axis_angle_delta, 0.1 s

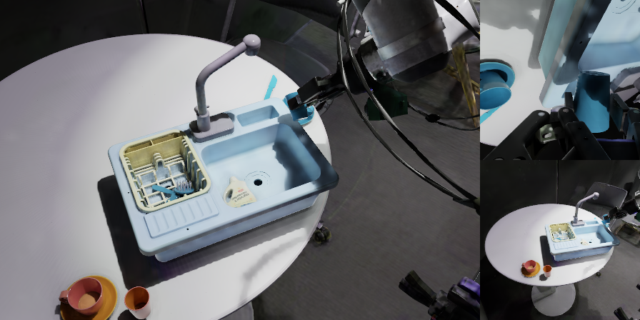R 624 -178 156, 63 33 -71, 9 87 48, 38. Camera 262 414 772, 43 -49 -76, -75 -66 0

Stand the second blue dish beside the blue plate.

position: -0.8 -3.0 1.0; rotation: -0.26 -0.68 0.69 8.5; gripper: 0.0
